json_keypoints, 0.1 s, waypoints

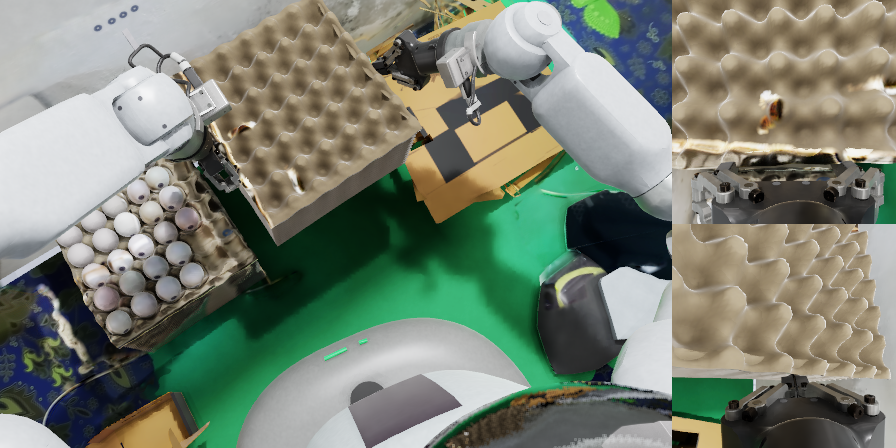R 606 -195 367, 50 51 -70, 73 18 66, 0. L 542 88 367, 18 -16 -97, -96 -22 -15, 97. Camera 135 46 1245, 26 -10 -96, -36 -93 0
{"right": {"points": [546.3, -256.6, 450.4, 598.5, -196.6, 360.0, 613.2, -193.0, 373.1]}, "left": {"points": [519.7, 107.3, 483.9, 485.6, 75.2, 358.9, 597.9, 101.5, 376.0]}}

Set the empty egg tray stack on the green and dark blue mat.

{"right": {"points": [542.2, -249.3, 377.1, 593.0, -183.7, 289.8, 607.4, -180.0, 303.2]}, "left": {"points": [524.3, 74.8, 412.8, 494.2, 37.1, 288.4, 604.8, 69.1, 306.5]}}
